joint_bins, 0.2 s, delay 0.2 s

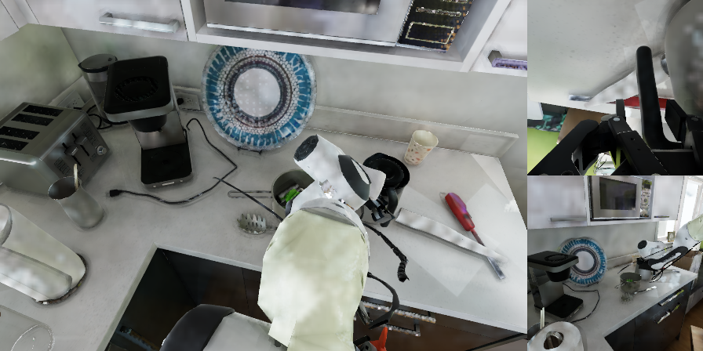R joints -28 14 -8 -109 -55 129 96, 468 -498 137, -18 -70 -69, 98 -17 -8, 43. Camera 132 -73 798, 62 -15 -77, -23 -97 0

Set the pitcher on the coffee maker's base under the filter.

128 128 128 128 128 128 128 127
